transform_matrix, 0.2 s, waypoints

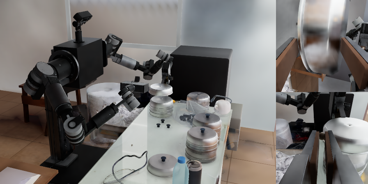R 436 -50 249, 0 99 -17, 100 0 0, 5. L 507 185 177, 7 -93 -35, 3 -35 94, 43. Camera 1021 -1742 852, -32 88 -34, 94 34 0
right matrix: 0.000 1.000 0.000 0.436 0.172 0.000 0.985 -0.050 0.985 0.000 -0.172 0.249; gripper: 0.005
left matrix: 0.997 0.026 0.073 0.507 0.077 -0.353 -0.932 0.185 0.002 0.935 -0.354 0.177; gripper: 0.043

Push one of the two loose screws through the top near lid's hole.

right matrix: 0.003 1.000 0.001 0.436 0.169 -0.001 0.986 -0.050 0.986 -0.003 -0.169 0.249; gripper: 0.003
left matrix: 0.998 0.023 0.064 0.494 0.068 -0.246 -0.967 0.178 -0.007 0.969 -0.247 0.201; gripper: 0.000
